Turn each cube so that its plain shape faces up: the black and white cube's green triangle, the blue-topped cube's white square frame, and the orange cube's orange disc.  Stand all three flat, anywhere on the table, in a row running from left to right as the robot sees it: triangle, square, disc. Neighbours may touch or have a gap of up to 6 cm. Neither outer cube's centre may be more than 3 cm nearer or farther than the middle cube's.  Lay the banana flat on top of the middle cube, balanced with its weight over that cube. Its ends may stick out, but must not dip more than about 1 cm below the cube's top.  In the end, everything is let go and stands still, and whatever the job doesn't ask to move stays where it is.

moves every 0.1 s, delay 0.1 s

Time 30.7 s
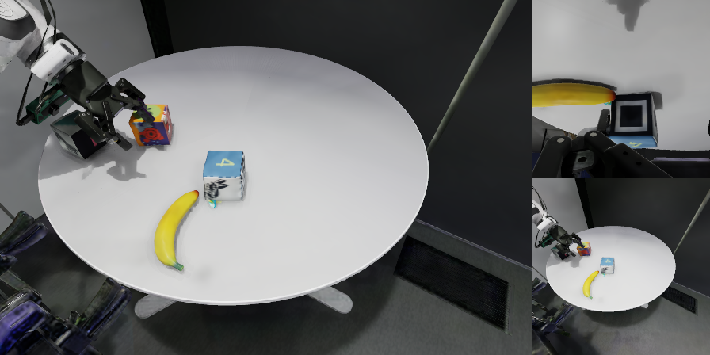C547 R440607375564575484525500597084e347476321

R538497484500488503500
R530496488499490502500
R532496487499489502500
R534497488500488502500
R536497487500488502500
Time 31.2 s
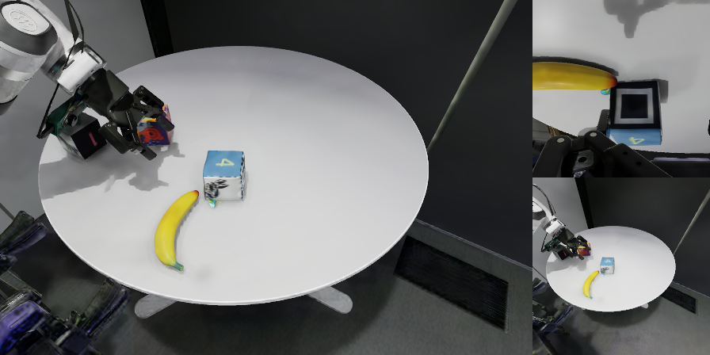C547 R453608370563577489517500598084e353476323

R531497488499489502500
R528498490499490501500
R524498492499490501500
R520498494499491500500
R519498494499491500500
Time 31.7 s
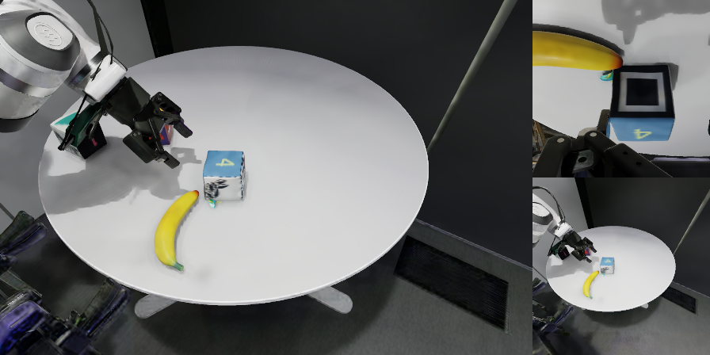C547 R463608366562578494511499599084e361476326

R516498495499492500500
R514498496499492500500
R511497498499493499500
R510497498499493499500
R509498498499493499500
